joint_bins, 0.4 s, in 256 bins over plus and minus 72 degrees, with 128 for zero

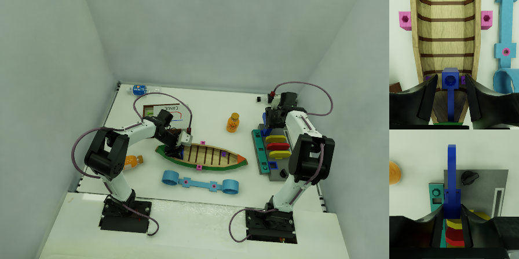R joints -5 103 79 -33 -5 -9, 432 -332 109, 54 4 -84, 9 -100 0, 28. L joints -22 95 57 -37 43 68, 266 103 67, -7 -70 -71, -100 9 2, 49. Camera -195 21 944, 56 2 -83, 7 -100 2

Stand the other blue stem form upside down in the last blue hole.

128 128 128 128 128 128 0 128 128 128 128 128 128 143
